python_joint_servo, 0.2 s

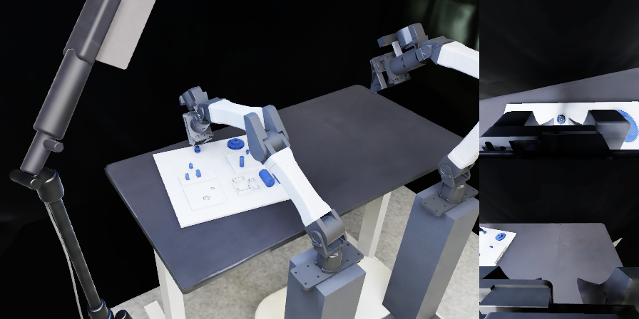R joints 0 72 73 -41 -1 -1, 339 -251 235, 77 0 -64, 1 -100 0, 74. L joints 7 147 132 -31 12 13, 629 299 47, 70 -13 -70, -19 -98 0, 30. Camera -520 848 886, 69 -43 -58, -53 -85 0
right.servo_j([-0.005, 1.251, 1.266, -0.713, -0.009, -0.012])
right.gripper.move(0.074)
left.servo_j([0.123, 2.566, 2.310, -0.548, 0.218, 0.225])
left.gripper.move(0.030)

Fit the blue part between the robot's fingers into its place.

left.servo_j([0.058, 2.488, 2.288, -0.635, 0.166, 0.183])
left.gripper.move(0.033)
